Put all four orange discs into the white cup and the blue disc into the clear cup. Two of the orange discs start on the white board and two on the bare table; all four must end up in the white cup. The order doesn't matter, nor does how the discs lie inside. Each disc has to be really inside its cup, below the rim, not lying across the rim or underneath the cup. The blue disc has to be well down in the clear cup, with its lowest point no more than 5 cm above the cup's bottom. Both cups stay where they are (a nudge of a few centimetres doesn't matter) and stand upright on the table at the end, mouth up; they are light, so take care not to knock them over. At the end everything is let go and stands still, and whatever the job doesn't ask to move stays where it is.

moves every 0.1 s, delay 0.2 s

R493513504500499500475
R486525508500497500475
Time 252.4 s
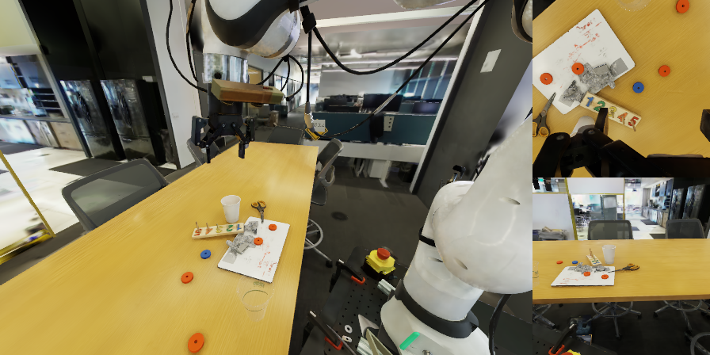C525 R475544360491600500420493440083e592474313

R486525508500497500478
R482531510500495499487
R480534512501493499500
R478538513502492499500
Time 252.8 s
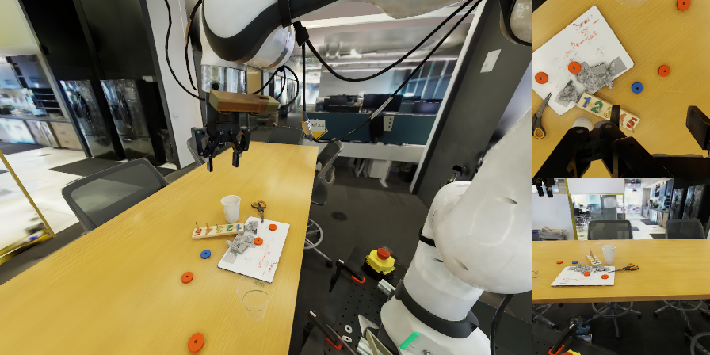C525 R472549361491600499421492439060e590475315

R483529511502493499500
R483530511502492498500
R482531512502490498500
R478535514502489498500
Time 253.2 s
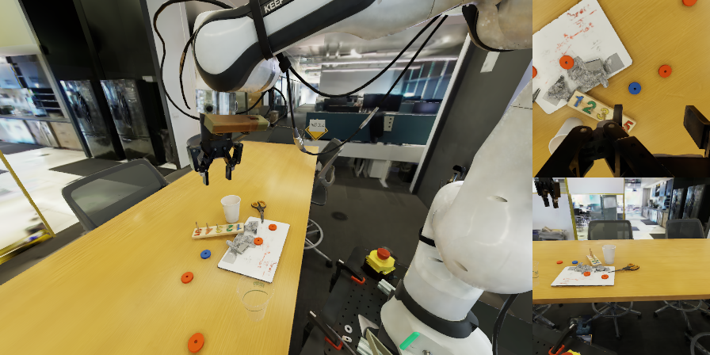C525 R467560364492600498424493435058e583475320

R481527511502491499500
R479529512502490499500
R478531512502489498500
R477535513502487498500
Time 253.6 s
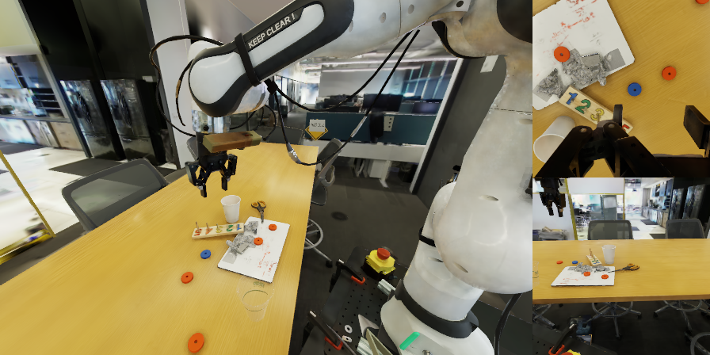C525 R463571367494600498431494428058e576477325

R480527511502490499500
R479530511502489499500
R479532512502488498500
R477536512502486498500
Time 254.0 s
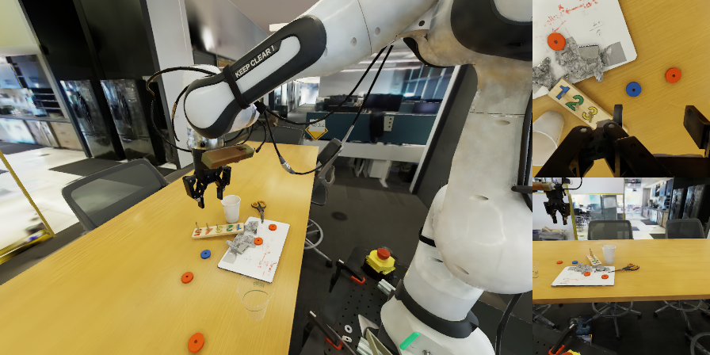C525 R459580369495600498437496422058e570479329

R481528510501489499500
R480531510501490499500
R480533511502489499500
R479538512502488499500
